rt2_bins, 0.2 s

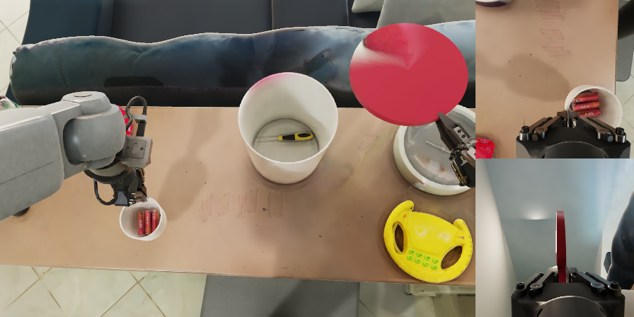R 456 -216 244, 80 60 0, 0 0 -100, 14. L 283 297 116, -11 -1 -99, -99 -10 11, 5. Camera 156 19 876, 29 13 -95, 15 -98 -9

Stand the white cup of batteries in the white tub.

0 128 128 128 128 128 128 255 141 109 156 128 126 119 255
